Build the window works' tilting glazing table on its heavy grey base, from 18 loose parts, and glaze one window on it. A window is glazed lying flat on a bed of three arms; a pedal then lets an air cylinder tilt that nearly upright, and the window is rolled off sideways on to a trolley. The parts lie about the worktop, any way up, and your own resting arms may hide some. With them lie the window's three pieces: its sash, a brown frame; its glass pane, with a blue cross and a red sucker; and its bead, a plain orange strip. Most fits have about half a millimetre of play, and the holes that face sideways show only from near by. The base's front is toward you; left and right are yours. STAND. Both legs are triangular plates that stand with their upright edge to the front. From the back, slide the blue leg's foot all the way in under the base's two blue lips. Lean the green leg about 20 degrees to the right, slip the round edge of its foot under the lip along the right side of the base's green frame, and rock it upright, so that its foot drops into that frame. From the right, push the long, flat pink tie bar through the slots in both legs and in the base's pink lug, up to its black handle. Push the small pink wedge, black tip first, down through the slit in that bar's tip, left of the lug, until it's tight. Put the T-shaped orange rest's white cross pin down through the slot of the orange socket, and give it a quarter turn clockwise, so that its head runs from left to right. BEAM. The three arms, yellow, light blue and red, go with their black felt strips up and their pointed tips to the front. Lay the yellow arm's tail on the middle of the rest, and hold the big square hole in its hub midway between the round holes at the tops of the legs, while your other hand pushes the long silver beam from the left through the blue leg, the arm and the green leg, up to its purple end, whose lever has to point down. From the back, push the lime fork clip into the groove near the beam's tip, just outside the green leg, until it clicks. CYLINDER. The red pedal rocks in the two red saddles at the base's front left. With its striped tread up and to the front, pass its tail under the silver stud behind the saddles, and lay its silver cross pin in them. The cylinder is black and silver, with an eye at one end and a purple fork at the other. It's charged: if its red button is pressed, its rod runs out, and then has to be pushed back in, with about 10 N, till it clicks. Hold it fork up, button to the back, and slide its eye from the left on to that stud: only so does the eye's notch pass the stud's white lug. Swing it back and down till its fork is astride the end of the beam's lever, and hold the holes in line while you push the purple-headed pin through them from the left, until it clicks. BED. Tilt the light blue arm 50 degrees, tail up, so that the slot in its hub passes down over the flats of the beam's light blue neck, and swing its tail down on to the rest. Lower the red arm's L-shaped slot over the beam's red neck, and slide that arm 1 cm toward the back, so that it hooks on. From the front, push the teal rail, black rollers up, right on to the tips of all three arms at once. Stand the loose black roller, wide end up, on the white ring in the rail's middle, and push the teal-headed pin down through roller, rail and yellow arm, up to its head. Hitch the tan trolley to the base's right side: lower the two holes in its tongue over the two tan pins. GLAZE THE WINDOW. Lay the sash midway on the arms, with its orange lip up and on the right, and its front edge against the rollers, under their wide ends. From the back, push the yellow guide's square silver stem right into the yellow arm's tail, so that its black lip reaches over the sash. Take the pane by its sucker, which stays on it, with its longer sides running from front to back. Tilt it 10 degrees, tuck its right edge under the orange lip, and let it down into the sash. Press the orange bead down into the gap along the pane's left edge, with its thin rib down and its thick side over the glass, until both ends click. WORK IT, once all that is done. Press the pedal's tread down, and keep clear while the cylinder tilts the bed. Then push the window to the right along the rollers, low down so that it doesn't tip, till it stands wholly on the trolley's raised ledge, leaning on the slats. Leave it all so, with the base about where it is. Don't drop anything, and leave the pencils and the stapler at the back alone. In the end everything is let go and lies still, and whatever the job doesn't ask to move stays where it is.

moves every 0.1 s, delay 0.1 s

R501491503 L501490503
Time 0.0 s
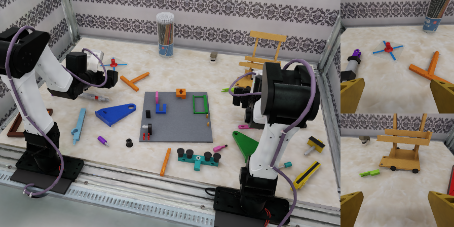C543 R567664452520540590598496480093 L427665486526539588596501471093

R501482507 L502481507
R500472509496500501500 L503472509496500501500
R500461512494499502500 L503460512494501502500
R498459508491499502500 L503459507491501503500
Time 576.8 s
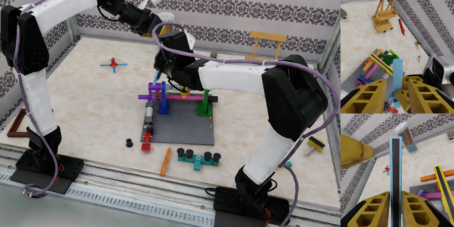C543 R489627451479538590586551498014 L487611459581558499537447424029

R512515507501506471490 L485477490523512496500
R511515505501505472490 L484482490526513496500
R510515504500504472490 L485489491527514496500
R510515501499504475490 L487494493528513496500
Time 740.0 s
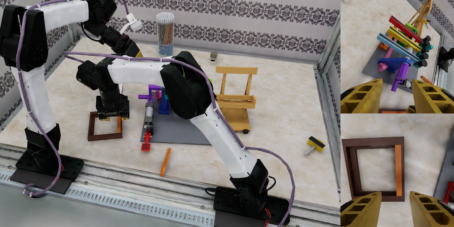C543 R447673429496596527600502509039 L468635463578562489525454415041

R503504511500497498500
R503503510500498498500
R502503509
R503502506
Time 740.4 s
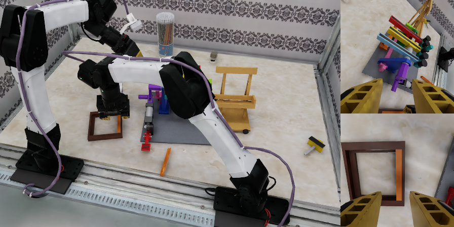C543 R447673431495596526599502511039 L468635463578562489525454415041

R503501504
R503501504
R503501505
R504501504
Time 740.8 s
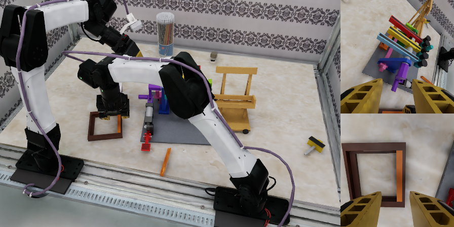C543 R446674431495596526599502512039 L468635463578562489525454415041

R504501503
R503501502
hold
hold
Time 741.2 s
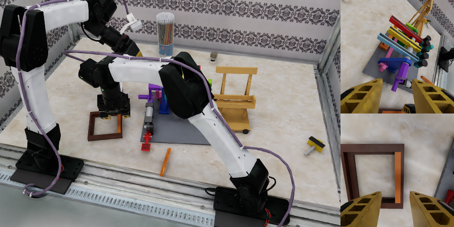C543 R447674432496597526599501512039 L468635463578562490525454415041

hold
hold
hold
R501504502
R501509503
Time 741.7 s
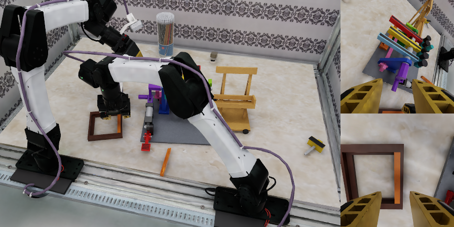C543 R447674432497597526599500512039 L468635463578562490525454415041

R501514504
R501518506
R501520505
R500519505
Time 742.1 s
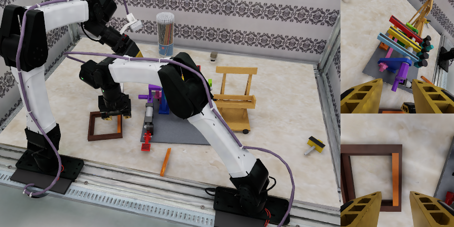C543 R448677433498597525599499512039 L468635463578562490525454415041

R499517504
R498515504
R498515504
R498516504
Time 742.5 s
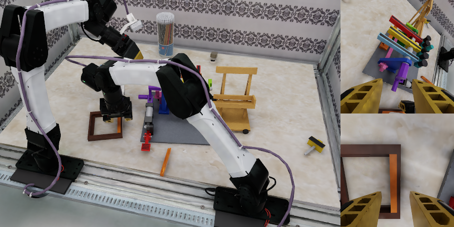C543 R448679433498597525599499512039 L468635463578562490525454415041

R498516504
R498516504
R498513503
R498510502
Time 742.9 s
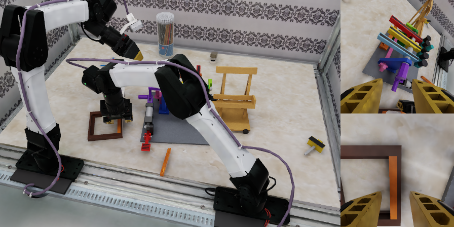C543 R448682434498597525599499512039 L468635463578562490525454415041

R498508502
R499508502
R499508502
R499508502
R499506502
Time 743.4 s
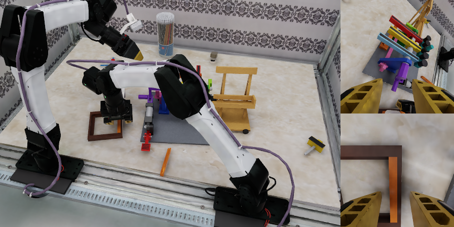C543 R449683434498597525599499512039 L468635463578562490525454415041

R498503501
R498501501
hold
hold
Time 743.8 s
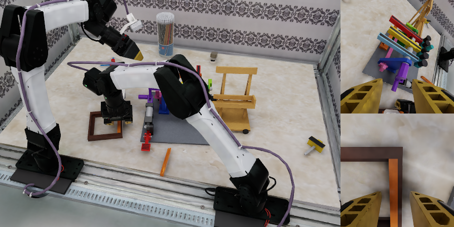C543 R448684435497596526599500512039 L468635463578562490525454415041

hold
R500501499499500499461
R500500499499500499461
R500500499499500499484
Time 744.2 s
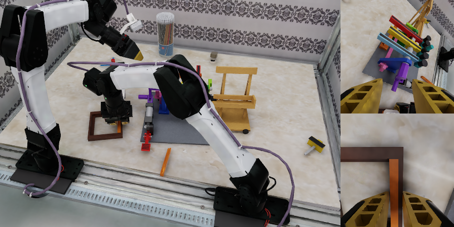C543 R448684435497596526599500512017 L468635463578562490525454415041

R500499499499500499484
R499499500500500500484
hold
hold
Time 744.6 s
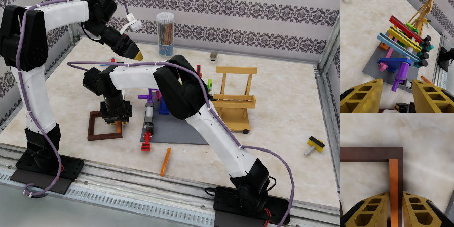C543 R448684435497596526599500512017 L468635463578562490525454415041

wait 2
R500489499
R500479499
R501472497499500500490
R501468495499499499490
R502468485497498500490
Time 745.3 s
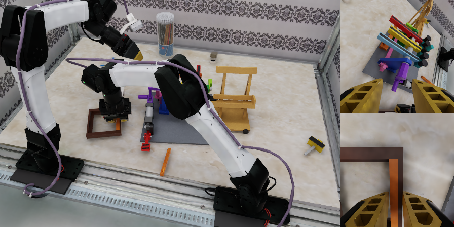C543 R447679435497596526599500512017 L468635463578562490525454415041

R502469476495498501490
R503460464492496503490
R499444453490494507490
R502426447489493511490
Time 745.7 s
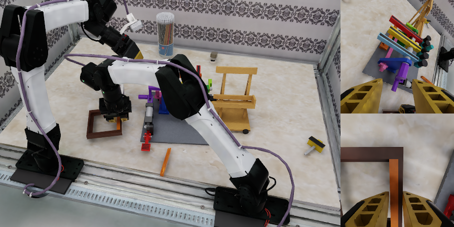C543 R448676430499598520599498514017 L468635463578562490525454415041

R503434459492495510490
R510434459490495510490
R517436466491496510490
R523430469491495511490
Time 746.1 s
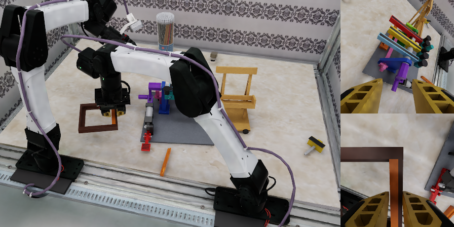C543 R448659420489599513598509518017 L468635463578562490525454415041

R527419479495495514490
R522435485497495511490
R524435493499496512490
R526435500502496513490
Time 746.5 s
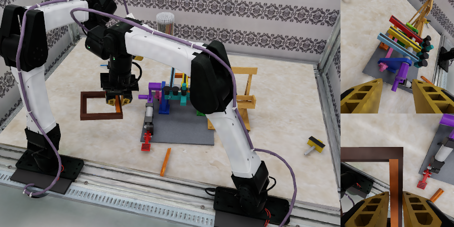C543 R454643418480598510596517521017 L468635463578562490525454415041

R532427505504496515490
R538420512509497516490
R528434506508496514490
R529439505509496513490
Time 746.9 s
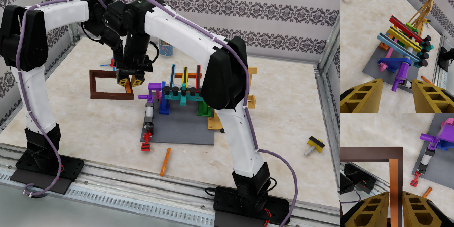C543 R464627425471594516594526520017 L468635463578562490525454415041

R532444510510497511490
R538440516512498511490
R542440519514500511490
R540444514515499509490
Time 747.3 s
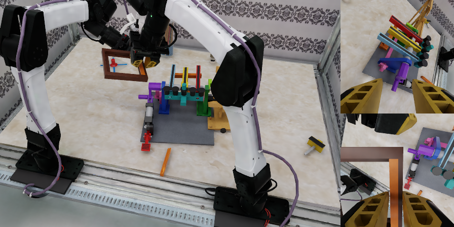C543 R475616434467591524594528520017 L468635463578562490525454415041

R535450509514498508490
R521460502511497507490
R522464504511499506490
R526465506512500505490
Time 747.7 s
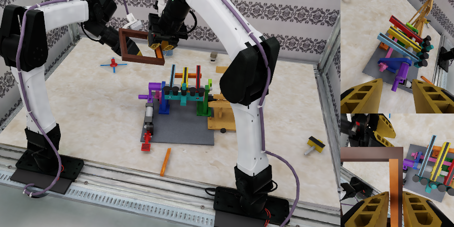C543 R484610439467589532594528521017 L468635463578562490525454415041

R533461511514502504490
R527462507513501505490
R526464508513501503490
R528468511513502502490
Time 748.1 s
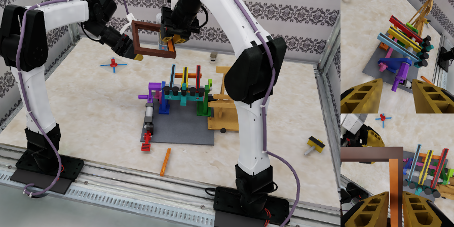C543 R493607445469587537595526518017 L468635463578562490525454415041

R535470516514504500490
R529473512512504500490
R527479513511505499490
R526484516511505499490
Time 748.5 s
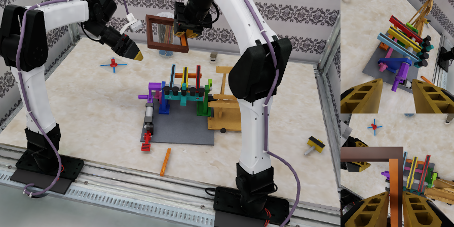C543 R503606451474587542597522513017 L468635463578562490525454415041

R530489521510507497490
R524489518510505498490
R519498519508505497490
R516509520505504496490
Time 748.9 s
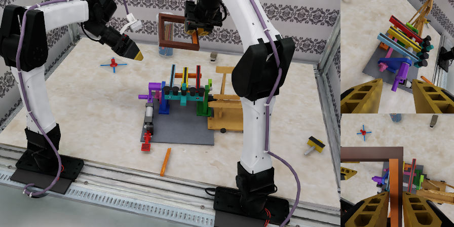C543 R512608455482587545598517506017 L468635463578562490525454415041

R518517523504506495490
R516525522502506495490
R512532520500506495490
R507535518498505496490
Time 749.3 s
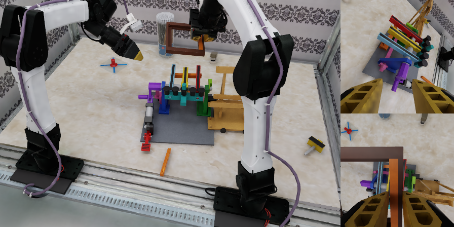C543 R517619458491591541600510500017 L468635463578562490525454415041

R503535513498505497490
R501535509497505497490
R500527506499505498490
R497523505500504499490
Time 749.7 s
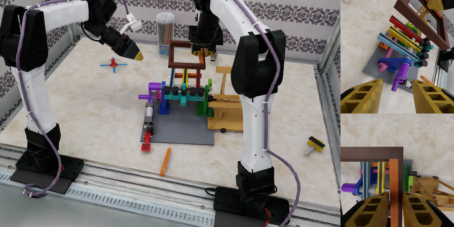C543 R519632459498595531600503497017 L468635463578562490525454415041

R497521503500504499490
R496516503501503499490
R494514502501502499490
R494513501501502500490
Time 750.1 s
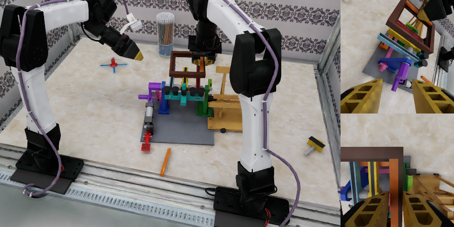C543 R519639458502596527600500494017 L468635463578562490525454415041

R494511500501502500490
R495510501
R495508502503502501490
R495507501503501501490
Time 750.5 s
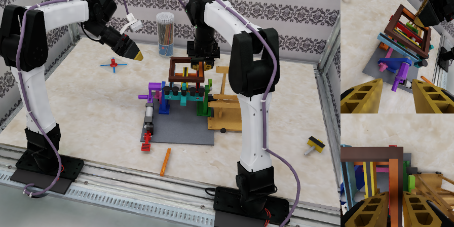C543 R519644457503597524600499493017 L468635463578562490525454415041

R495503502504501501490
R495502502504501501490
R495503502505501502490
R495502502504501502490
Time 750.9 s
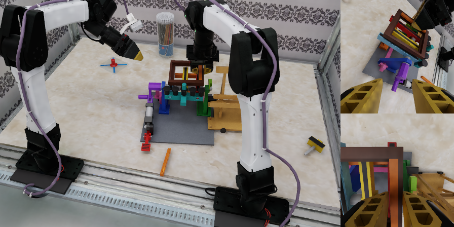C543 R519647457504597523600498493017 L468635463578562490525454415041

R496498502505501502490
R495492504506501502490
R495493503505501502490
R496493502505501502490
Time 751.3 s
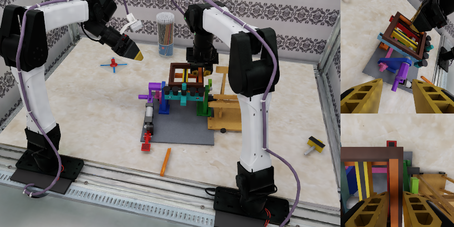C543 R519648457504597523600498493017 L468635463578562490525454415041

R496493502505501502490
R496492501504501502490
R498490500504501501490
R499490499503500501490
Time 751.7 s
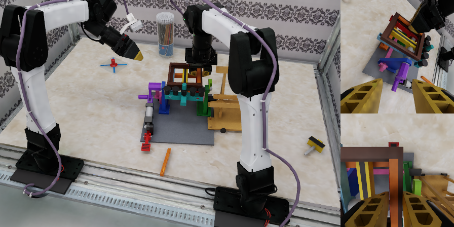C543 R518649458503597524600499493017 L468635463578562490525454415041

R500491499
R500494500
R500498500
hold
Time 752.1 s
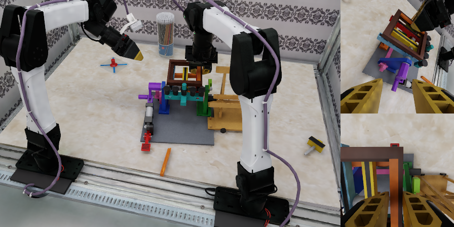C543 R518646458502596527600500492017 L468635463578562490525454415041

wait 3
R500506499
R500511498
R500510498
R499505498
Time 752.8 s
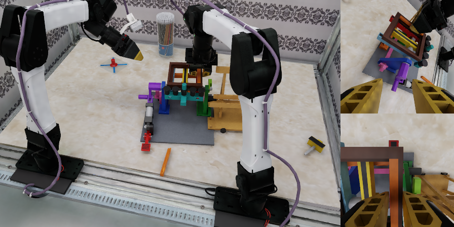C543 R518650457503597526600499492017 L468635463578562490525454415041

R498502496
R499502495
R499502492
R499503491498500500490
